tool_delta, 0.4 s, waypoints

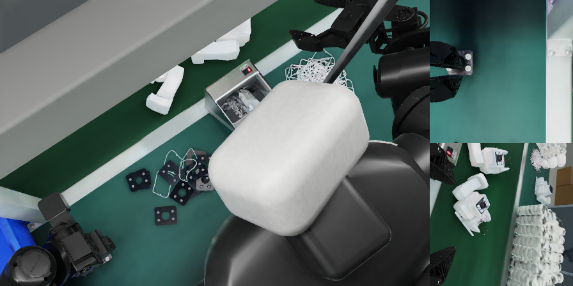R 185 900 498, -64 59 49, 61 1 79, 92. L -260 1099 -4, 0 100 1, 82 -1 57, 7. Camera 1128, 0 97 23, 100 0 0

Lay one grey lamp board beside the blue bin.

L498491515500499500513
